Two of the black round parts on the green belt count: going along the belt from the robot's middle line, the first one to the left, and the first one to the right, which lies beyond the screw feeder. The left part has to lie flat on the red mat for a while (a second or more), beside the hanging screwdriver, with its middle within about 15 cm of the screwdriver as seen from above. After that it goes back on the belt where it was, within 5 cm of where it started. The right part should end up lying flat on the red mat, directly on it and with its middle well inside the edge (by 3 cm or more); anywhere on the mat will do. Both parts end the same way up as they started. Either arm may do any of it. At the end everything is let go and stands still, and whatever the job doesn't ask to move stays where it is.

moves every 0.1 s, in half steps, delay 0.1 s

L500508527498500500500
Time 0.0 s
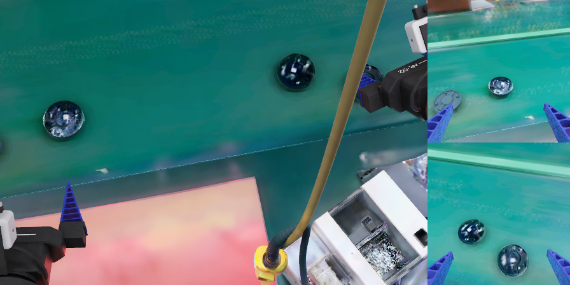C569 R558707360464557573590500544103e597686251 L431710311497528596600501503104e440703184

L499518553496500501500
L499534590480504499500e450508611
L498548613463506499500e426492655
L497546615452508505500
L502552601444510503500
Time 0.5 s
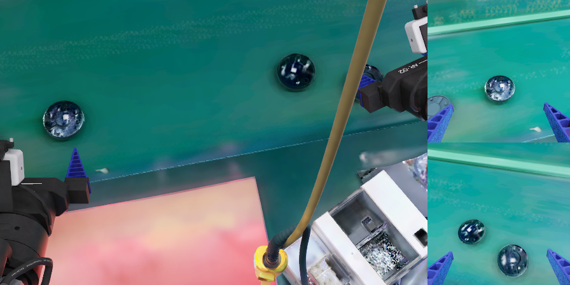C569 R558707360464557573590500544103e597686251 L431722334501556583600501498104e431699213

L500556584440510502500
L499562574440510502500e484400669
L499564553456508502500e501416622
L494562534471504501500
L497544512484500500500
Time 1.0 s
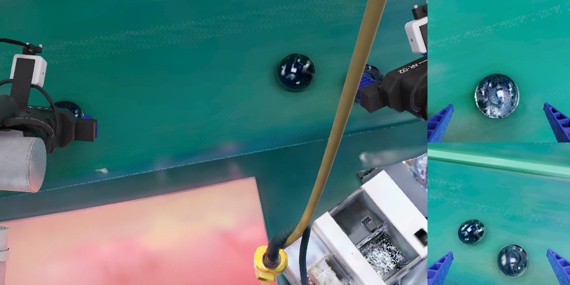C569 R558707360464557573590500544103e597686251 L430737348505582557600500491104e427685243

L501512504
hold
hold
hold
L501520506500500500486
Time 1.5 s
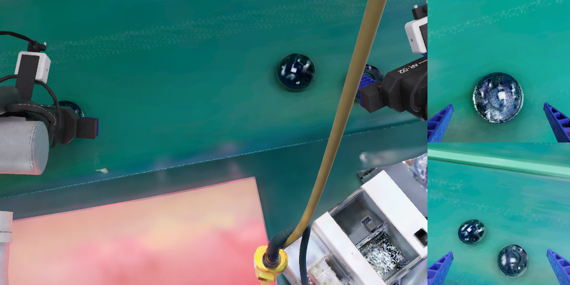C569 R558707360464557573590500544103e597686251 L430738348505584555600500492104e429682248

L499538512500500500486
L500546508498500500491
L500542508
L501530506
L501522504
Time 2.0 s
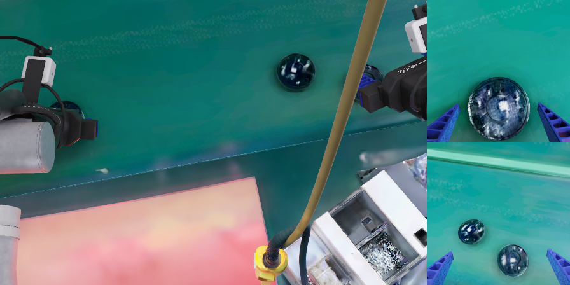C569 R558707360464557573590500544103e597686251 L430748351505584555600500492090e431681250

L501510502500500500460
L502504500500500500460
L500500500500500500460
L500500500500500500460
L500500500500500500460
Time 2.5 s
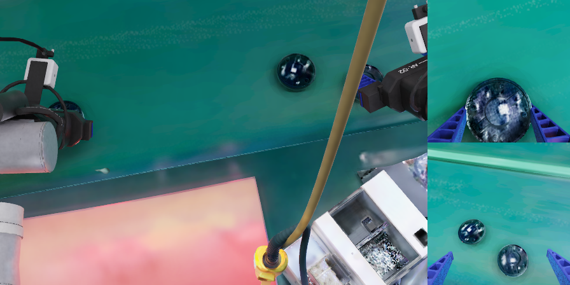C569 R558707360464557573590500544103e597686251 L431748351505584555600500492068e432681250

L500500500500500500460
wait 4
L511480490500504500490
L519460480500506500490
L545452457502522500490
L571454435502536500490
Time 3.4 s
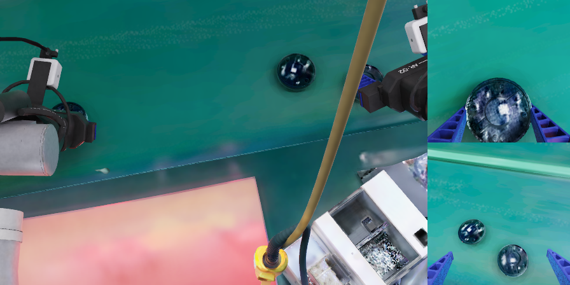C569 R558707360464557573590500544103e597686251 L436742347509584554599500484068e430684246

L588468418502546500490
L590474417502550500490
L589488410500550500490
L589490412502550500490
L589500410500550500490
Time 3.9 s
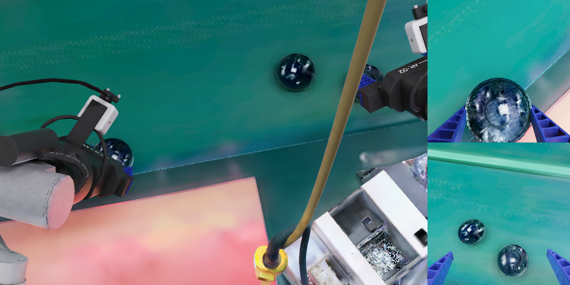C569 R558707360464557573590500544103e597686251 L462737323533584544580500440068e427693233

L591504411500548500490
L591514411500546500490
L591520411500546500490
L578528424500534500490
L564532437500524500490
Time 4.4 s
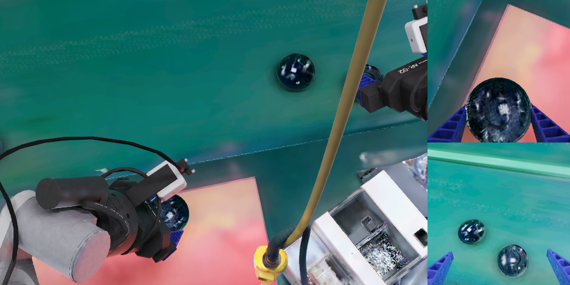C569 R558707360464557573590500544103e597686251 L482741303546584530554500416068e427696226

L541532458500514500490e501510480
L526528476e497506485
L509522488
L504520493
L499510498
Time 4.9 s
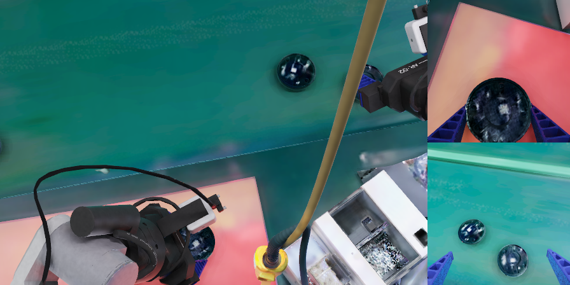C569 R558707360464557573590500544103e597686251 L488747297548584527549500413068e428698223

L500504498
hold
hold
R482510506 L500500500500500500522
R465518510498500500500 L500500500500500500522
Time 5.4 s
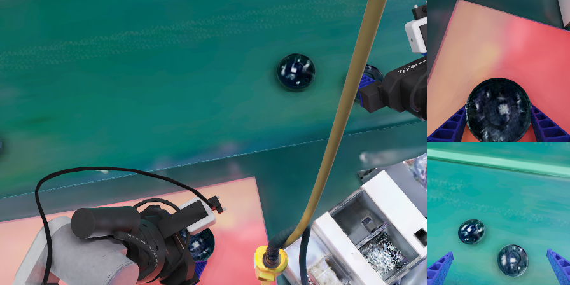C569 R557708361464557574590500544103e595686253 L488748297548584527549500413070e428699222

R436536518489502495500 L500500500500500500519
R422550524481504491500
R411564528472506489500
R419574528463508485500
R429580528461508482500
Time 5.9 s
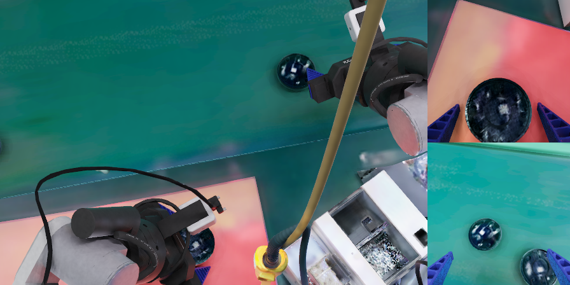C569 R538724368475576560592501538103e579682267 L489748297548584527549500413089e428699222

R444588528461510482500
R469578517472508489500
R487558511487504495500
R501532504
R498510500 Le491496502
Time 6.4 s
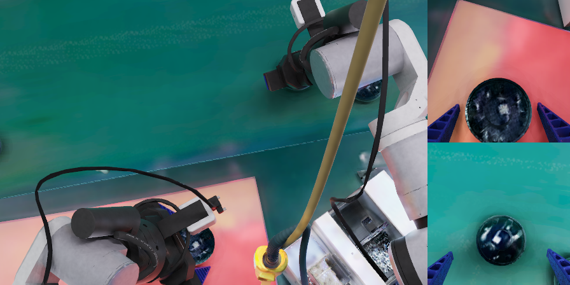C569 R532738371483586547594500534103e564674279 L489748297548584527549500413089e428698222

Le491496502
hold
hold
hold
R500520510500500500485
R500538518500500500485
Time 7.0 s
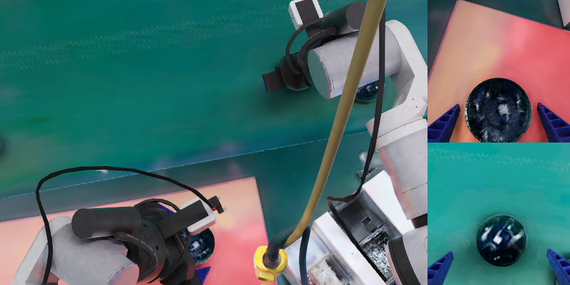C569 R532739372483586548594500534098e562673279 L489748297548584527549500413089e427698223

R499546512498500500491
R498542508
R497530505
R498522501
R498510500500500502460 L500500500500500500460
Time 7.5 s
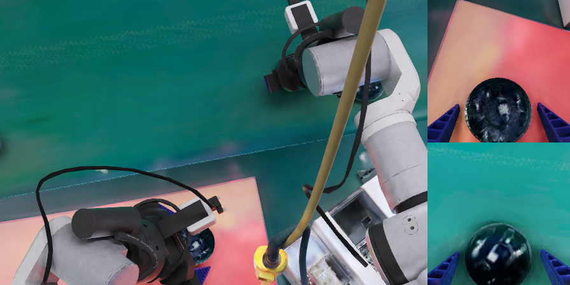C569 R531748375483586548594499535089e556668282 L489748297548584527549500413089e427698223

R499504498500500502460 L500500500500500500460
R498500500500500500460 L500500500500500500460
R500502500498502500460 L500500500500500500460
R500502500498502500460 L500500500500500500460
R499502498500500502460e502502499 L500500500500500500460
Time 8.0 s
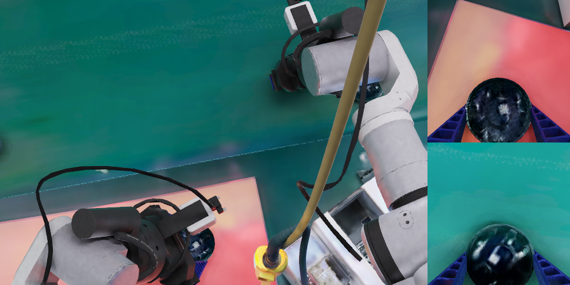C569 R531748375483586547594500534068e555667283 L489748297548584527549500413068e427698223

Re505506497
hold
hold
hold
hold
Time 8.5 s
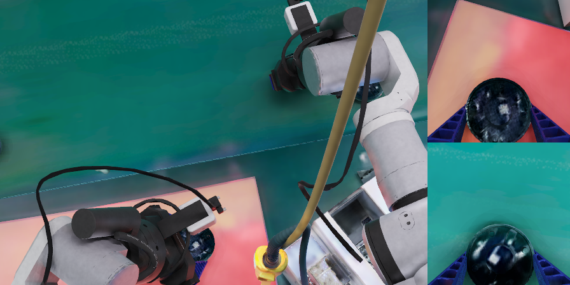C569 R531748375482586547594500534068e557669282 L489748297548584527549500413068e427698223

hold
R492478490500494500490 L492484508500498500490
R484458482500488500490 L484466515500496500490
R467448467502468499490 L459454544502482500490
R453452449502450500490 L437456563502470500490
R451466437502442500490 L420466575502460500490
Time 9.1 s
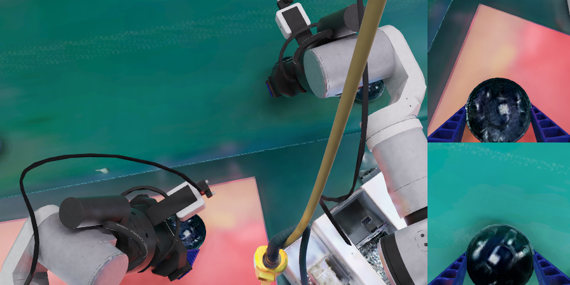C569 R525741367473587541584501554068e562674279 L481740304544584532559500419068e426696226

R455474438504440501490 L415478578500456500490
R455484431502440500490 L413486580500456500490
R458486428502442500490 L412490582500454500490
R457492424500442500490 L415498580500454500490
R458496420500442500490 L417500581500456500490
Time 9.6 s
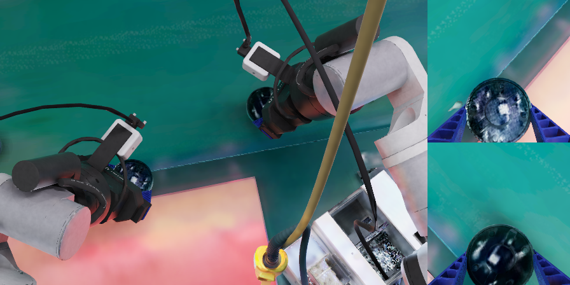C569 R514737348455587522544500590068e569679274 L459737325528584547586500450068e425692233

R457500414500442500490 L417508579500456500490
R458502410502440500490 L417510581500456500490
R458510401502440500490 L420520575500460498490
R458516393500442500490 L421524573500464498490
R460524400500454500490 L437534555498474500490
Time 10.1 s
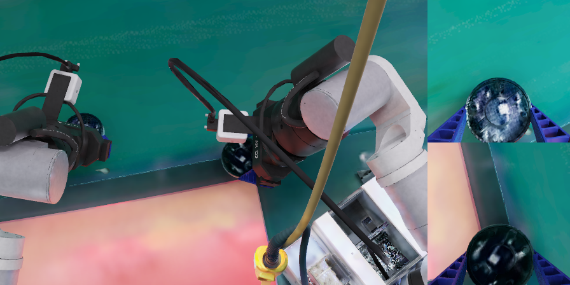C569 R502740321450587494488500599068e571682271 L436741346507583555599500486068e428685244

R463528413500464500490e515508489 L455534543498484500490
R478530439500480500490e520502495 L476532523498494500490
R491528467500492500490 L485528513
R496522483 L497522505
R496516491 L500516502
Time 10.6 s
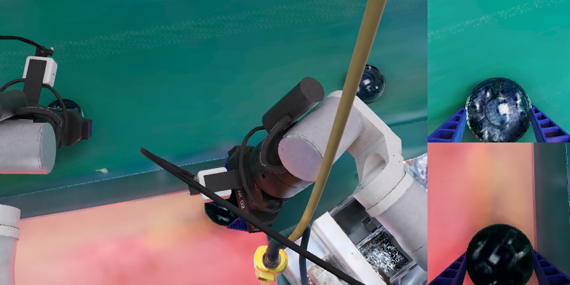C569 R498746310451586488476500597068e573684269 L430747351505583555600500491068e431680250

R497508497 L504508501
Re507492506 L502504499
Re509492506
hold
hold
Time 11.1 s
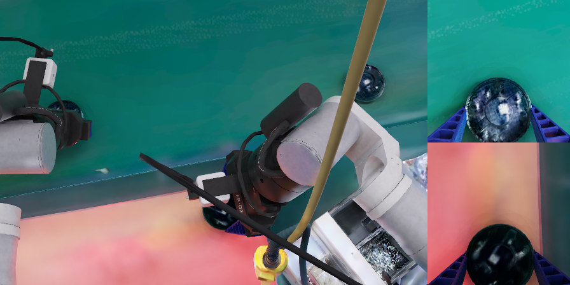C569 R497748309451586487476500597068e573684269 L430748351505583555600500491068e431680250

hold
R500498500500500498521 L502500500500500500522
R500498500500500498521 L502500500500500500522
R502490500502500500518 L500490498500500500519
R503480503 L501482496
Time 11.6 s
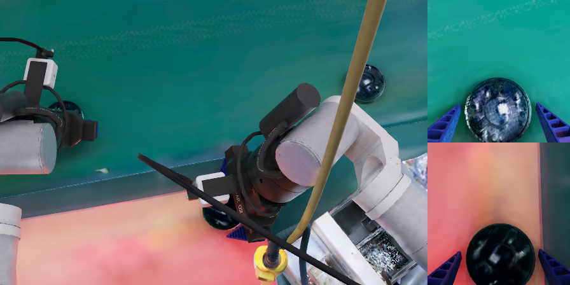C569 R498747310451586488476500597087e574683270 L431747351505584555600500491089e430680250

R509454504e522472520 L496456491
R510432509e524460526 L494434484
R508418527 L494416484
R502414533 L496414483
R501428539 L495430486
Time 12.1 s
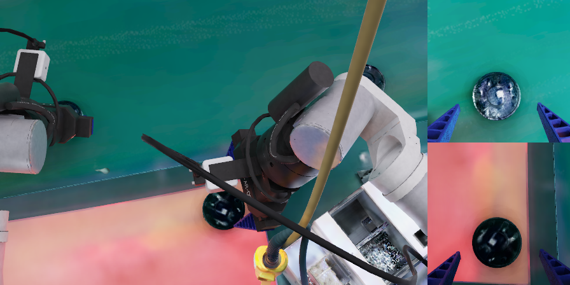C569 R500731313451586488476500597087e577677274 L431732347505584554600500491089e427681247

R498448534 L496448491
R498474518 L498474493
R498488508e500484510 L496490499
Re503490505
L496500499
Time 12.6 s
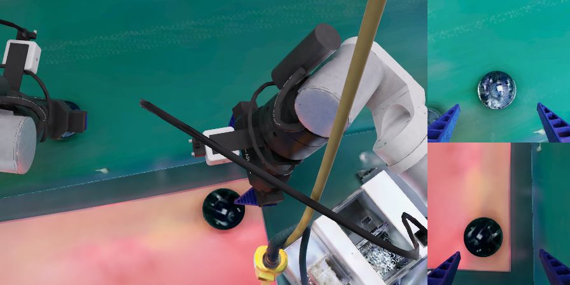C569 R500725318451586488476500597087e576671278 L431725346505583555600500491089e424680247

hold
L496502499
hold
hold
hold
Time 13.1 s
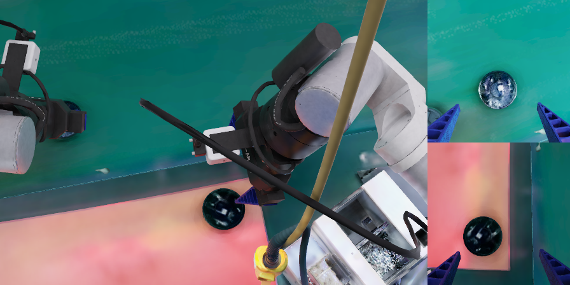C569 R500724318451586488476500597087e576671278 L430725346505583555600500491089e424680247

hold
hold
hold
hold
hold
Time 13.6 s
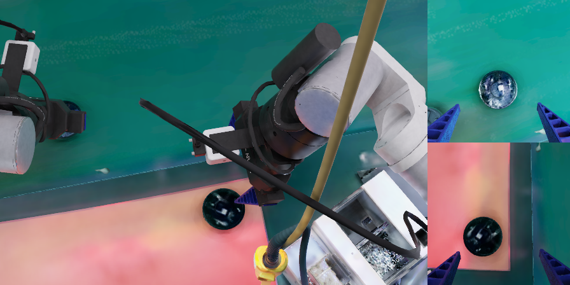C569 R500724318451586488476500597087e576671278 L430725346505583555600500491089e424680247

hold
hold
hold
hold
hold
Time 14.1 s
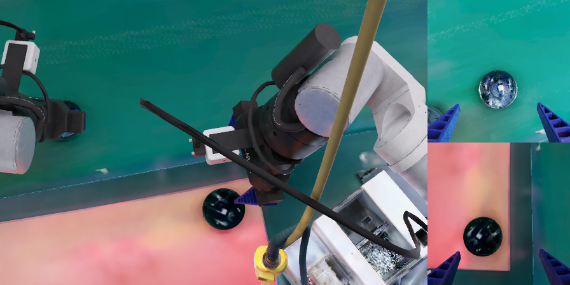C569 R500724318451586488476500597087e576671278 L430725346505583555600500491089e424680247

done
